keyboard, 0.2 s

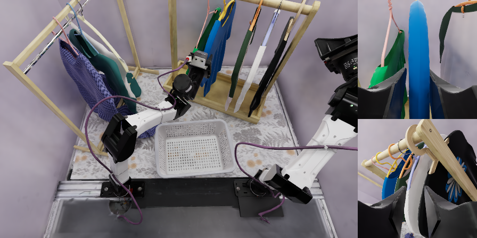R 406 379 477, -1 -8 100, 76 65 6, 29. L 100 541 622, 39 -40 83, 91 1 -42, 32. Camera 943, -2 86 52, 100 2 0

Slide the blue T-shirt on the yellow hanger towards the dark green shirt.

L> d1 x1
